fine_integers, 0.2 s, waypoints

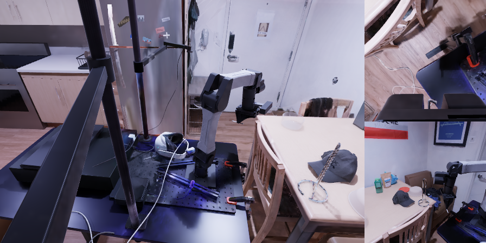R 177 241 291, 10 -4 -99, -54 -84 -2, 2. Camera -4 -630 831, -11 83 -54, 99 13 0
17703,24078,29101,29971,-8861,1702,223

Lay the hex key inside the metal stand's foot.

20680,22647,28109,28780,-11489,1416,0
